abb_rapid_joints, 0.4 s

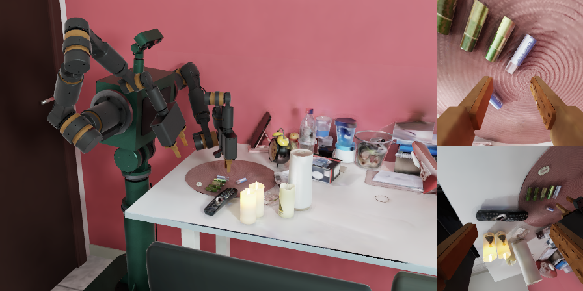R joints 58 64 135 135 93 -33 99, 275 -197 212, 29 28 -92, -4 96 29, 61. L joints -129 -123 147 -94 -19 137 72, 363 41 60, 0 1 -100, -52 85 1, 32. Camera 954 -1676 814, -32 88 -34, 94 34 0
T_ROB_R: MoveAbsJ [57.8,64.1,135.3,135.2,93.3,-33.4,99.3], vmax, fine, tool0;
T_ROB_R: g_MoveTo 60.5;
T_ROB_L: MoveAbsJ [-129.3,-123.1,147.4,-93.9,-18.5,137.1,72.5], vmax, fine, tool0;
T_ROB_L: g_MoveTo 32.0;

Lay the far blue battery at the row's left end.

T_ROB_R: MoveAbsJ [57.5,64.5,135.3,135.0,93.2,-33.0,99.5], vmax, fine, tool0;
T_ROB_R: g_MoveTo 60.2;
T_ROB_L: MoveAbsJ [-130.5,-122.9,148.1,-91.6,-18.7,136.0,68.5], vmax, fine, tool0;
